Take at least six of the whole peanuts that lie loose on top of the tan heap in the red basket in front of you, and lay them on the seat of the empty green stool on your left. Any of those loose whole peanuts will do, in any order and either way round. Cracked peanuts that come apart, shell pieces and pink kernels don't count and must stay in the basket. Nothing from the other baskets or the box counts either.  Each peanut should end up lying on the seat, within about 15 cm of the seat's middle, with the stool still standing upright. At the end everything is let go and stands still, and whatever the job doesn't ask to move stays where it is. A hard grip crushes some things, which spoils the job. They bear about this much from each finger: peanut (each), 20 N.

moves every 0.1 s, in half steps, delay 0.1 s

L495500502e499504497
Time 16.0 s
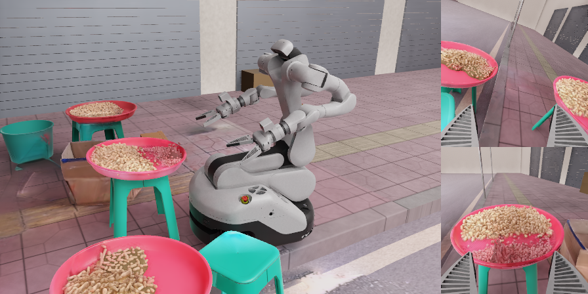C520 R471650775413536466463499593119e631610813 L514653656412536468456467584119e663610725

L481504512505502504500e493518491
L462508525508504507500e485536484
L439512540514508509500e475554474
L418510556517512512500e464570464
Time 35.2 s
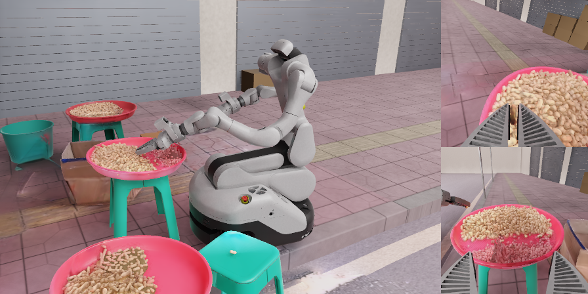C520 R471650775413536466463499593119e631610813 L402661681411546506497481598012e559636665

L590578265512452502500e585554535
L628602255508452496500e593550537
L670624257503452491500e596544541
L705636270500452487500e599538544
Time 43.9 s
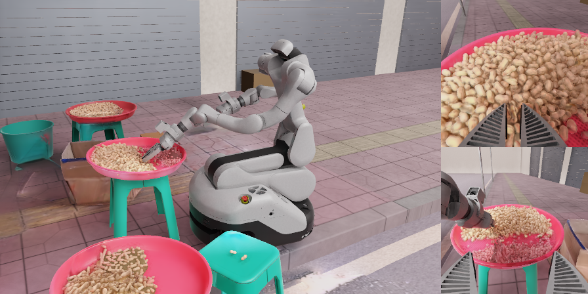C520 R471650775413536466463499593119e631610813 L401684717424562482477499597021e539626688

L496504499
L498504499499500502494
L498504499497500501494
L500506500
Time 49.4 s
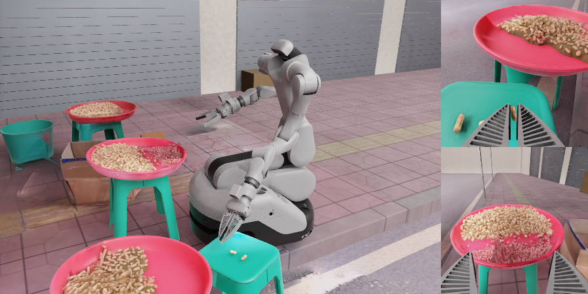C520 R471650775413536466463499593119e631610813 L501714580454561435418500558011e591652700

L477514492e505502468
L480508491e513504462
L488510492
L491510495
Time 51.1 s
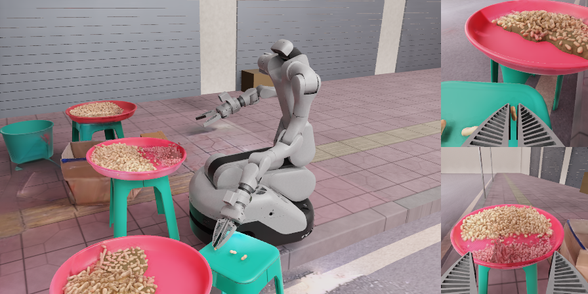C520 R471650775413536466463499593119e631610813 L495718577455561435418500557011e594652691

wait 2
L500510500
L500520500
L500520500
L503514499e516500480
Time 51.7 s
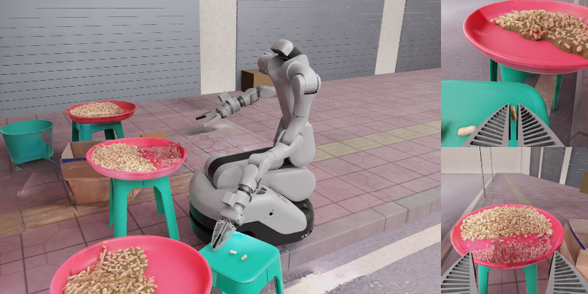C520 R471650775413536466463499593119e631610813 L495721578454561435418500558011e594652690

L503508497500500500509e519500477
L512508496499500497509
L509506499501500498506
L504504501
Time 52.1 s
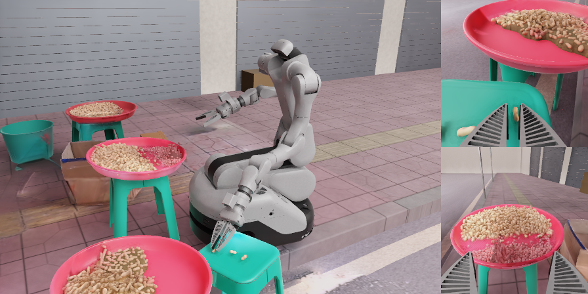C520 R471650775413536466463499593119e631610813 L495721577454561435418500558018e596652688

L504488501
L504472501e515500486
L501452503501500498517e515498486
L510440497499500497517
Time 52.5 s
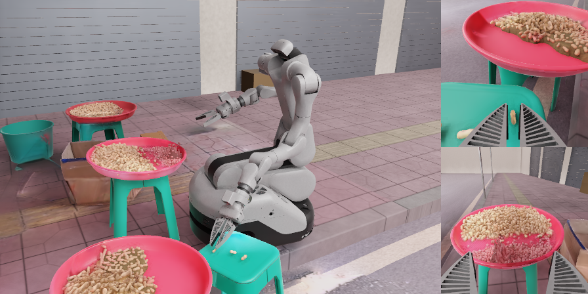C520 R471650775413536466463499593119e631610813 L494717578454561436418499558021e597652687

L505460498500500500510
L504490501
L504504501
L504504501
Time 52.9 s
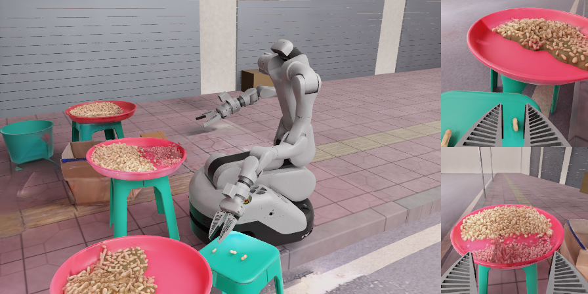C520 R471650775413536466463499593119e631610813 L495710577454561435418499558034e598652686

L504504501
L504502501
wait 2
L485496507e494500498
L441480528501508504500e484498492
L379454559502518511500e470496483
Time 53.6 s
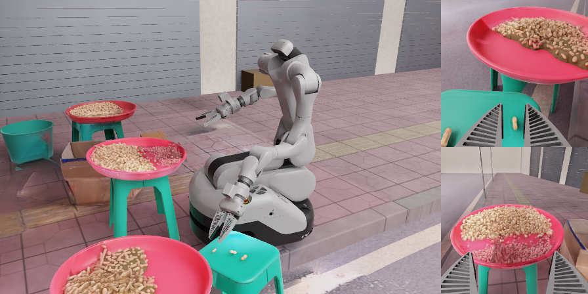C520 R471650775413536466463499593119e631610813 L493710579453561436419499558034e597652685

L331428593503526516500e456494474
L299406628502532518500e444490467
L287390664502538518500e434486464
L291384699502544518500e429480462
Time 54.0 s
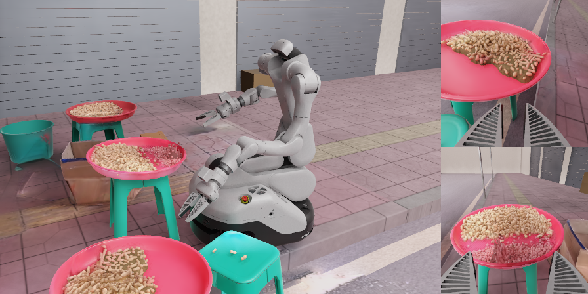C520 R471650775413536466463499593119e631610813 L458696602435557449433489573034e588651681

L310384729500550513500e427476461
L343396750497552508500e424470462
L380412759494552504500e426466463
L421438756492552499500e431464467
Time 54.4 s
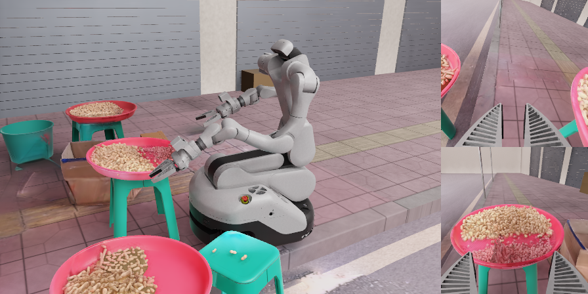C520 R471650775413536466463499593119e631610813 L419673661416551481469483594034e572645674

L461466739487550495500e436464471
L494488714484546492500e443464475
L520510681483540490500e450466478
L532524643483534488500e458470481
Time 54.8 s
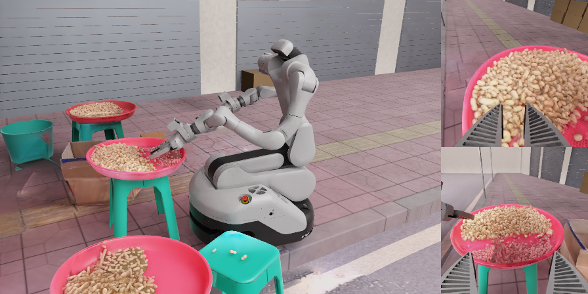C520 R471650775413536466463499593119e631610813 L417671709417555506502492600034e561639669

L536530606484528490500e467474486
L531526568487520493500e477480487
L520516535491512495500e486488491
L504502508496504499500e492494497
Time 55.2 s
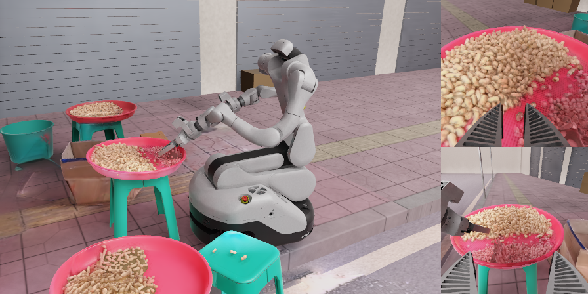C520 R471650775413536466463499593119e631610813 L423677726422561514517498599034e557635667

hold
hold
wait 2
L471510504
L443520510
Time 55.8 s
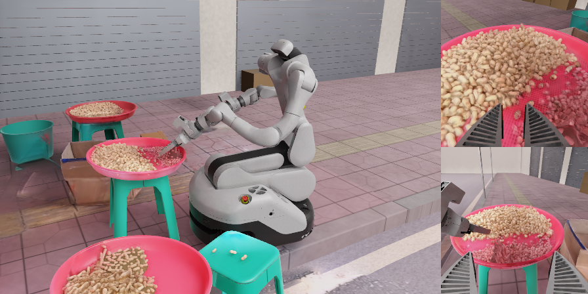C520 R471650775413536466463499593119e631610813 L423678727423562515518499598034e554634667

L447510506
L451508506
L448518509
L450520508
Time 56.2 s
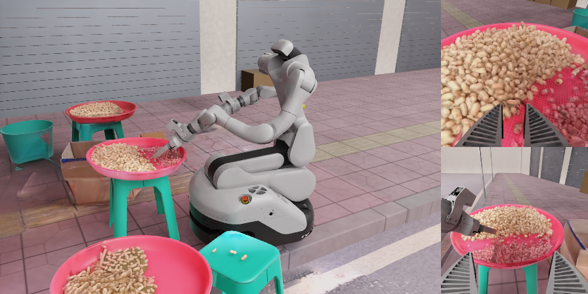C520 R471650775413536466463499593119e631610813 L413683728423562514518499598034e548630669

L460514505
L473510503
L480510503
L486508504
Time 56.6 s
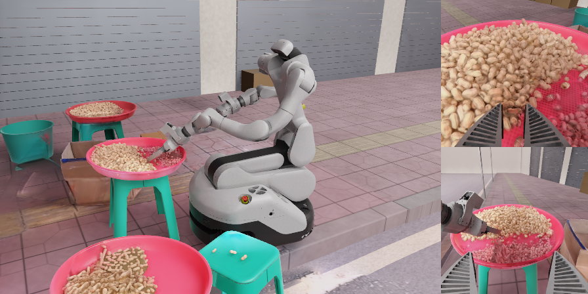C520 R471650775413536466463499593119e631610813 L407687729423562514518499598034e544627671

L489506502
L493504502
L496504501
L497502501499500502494
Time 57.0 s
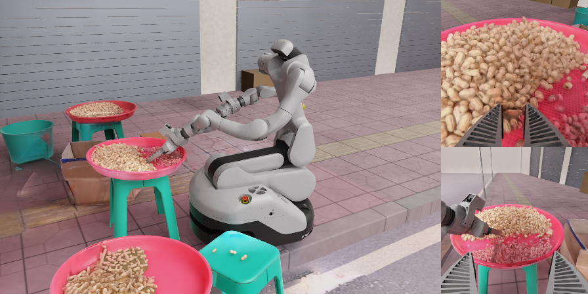C520 R471650775413536466463499593119e631610813 L406688729423562514518499598034e543626672

L497504501500500500494
L500506500
L500506500
L502504501500500500494
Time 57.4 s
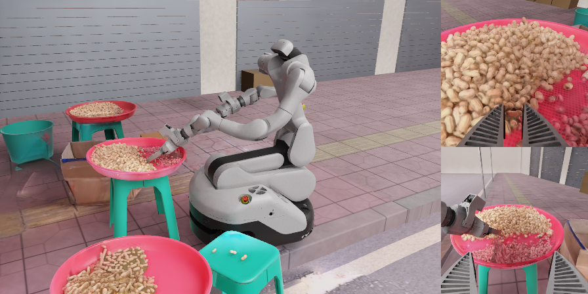C520 R471650775413536466463499593119e631610813 L406688729422561514518499598028e543626672

L504504499498500499494
L504504501
L504504501
L502504501
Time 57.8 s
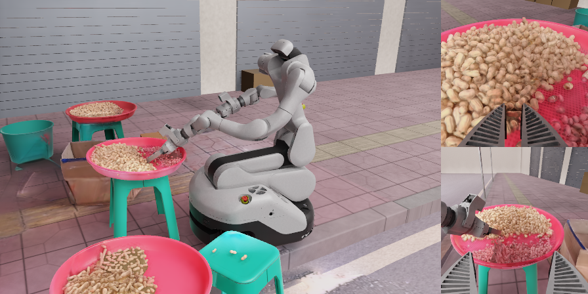C520 R471650775413536466463499593119e631610813 L406688729422561514517500598024e543626672

L502504501
L502480501
L502456501
L499418502
L497392503
L494424504
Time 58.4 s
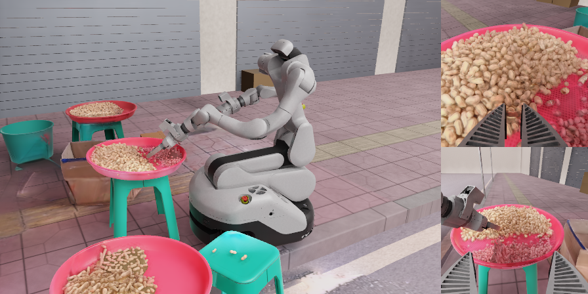C520 R471650775413536466463499593119e631610813 L407679729423562513517500599024e542626672

L494468504
L497492501
L497494501
L497494501
L497494501
L497494501
L497494501
L499496502
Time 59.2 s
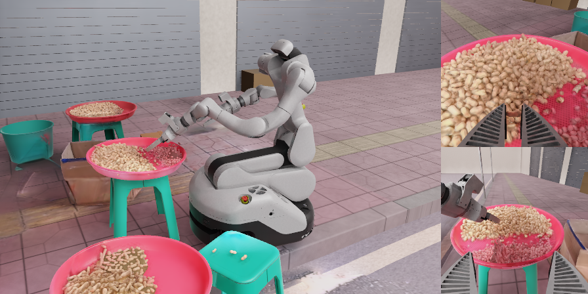C520 R471650775413536466463499593119e631610813 L406673729423562514518500598024e541624672

hold
hold
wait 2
L497496497502500501500e504504499
L489484490507496505500e510510501
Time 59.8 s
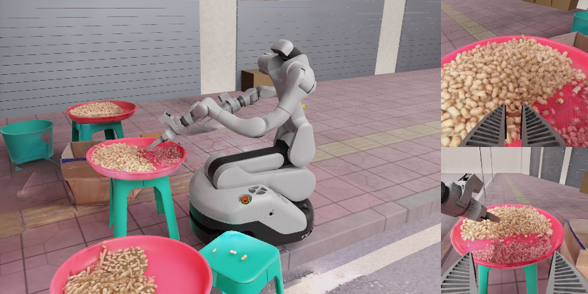C520 R471650775413536466463499593119e631610813 L406672729422561514517499598024e541625672

L481472476512490508500e518520504
L474462459517486510500e526530509
L473456433521480514500e537540515
L477460405524476515500e546548519
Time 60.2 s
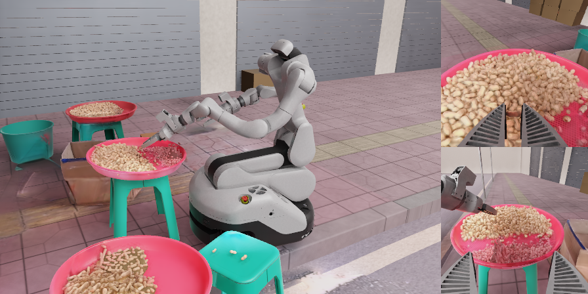C520 R471650775413536466463499593119e631610813 L400663719416554512508490599024e546630673

L487474370524470515500e557552525
L503496331522464514500e564556529
L528524302519460511500e573556533
L562556272515454505500e582554538
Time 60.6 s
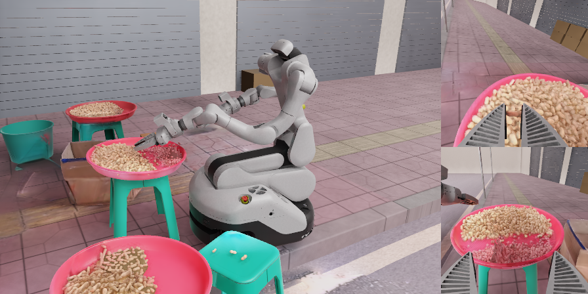C520 R471650775413536466463499593119e631610813 L399659683410543497484474595024e558639678

L603588254511452500500e588552544
L647616249505452493500e595546549
L689640255500452487500e599540550
L624592368499472491500e563522533
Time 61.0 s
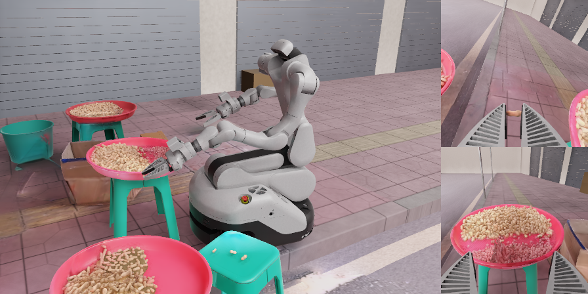C520 R471650775413536466463499593119e631610813 L427679629417546467452472583024e574648686

L643596379498474489500e562518535
L708616339494466481500e576516542
L662592386495474483500e557512531
L658582420495480483500e552506531
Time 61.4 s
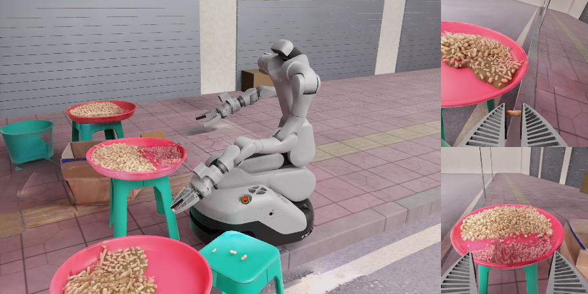C520 R471650775413536466463499593119e631610813 L459698604430553451434480572024e588652693

L711590397494476476500e562504539
L753604393492472469500e570502542
L706578433494480475500e557498537
L660554457496486482500e543498528
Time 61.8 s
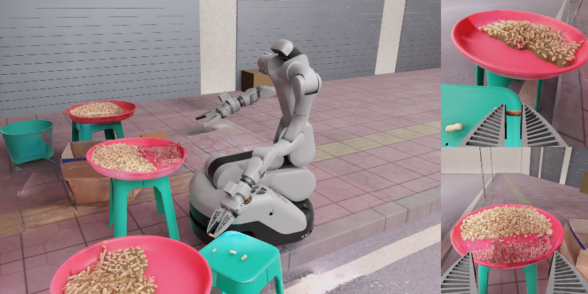C520 R471650775413536466463499593119e631610813 L501714584449560438420495560024e598652699

L595530479498492489500e528498516
L538512494498498493500e513498507
L509502499
hold
